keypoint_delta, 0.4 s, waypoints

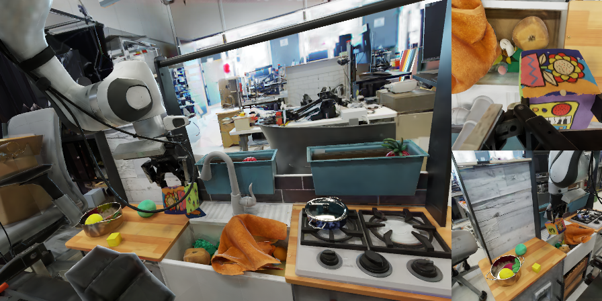R -193 264 558, 5 100 3, -96 4 28, 65. Camera 411, -6 30 95, 98 19 0

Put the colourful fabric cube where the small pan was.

R363527449466495566546485554
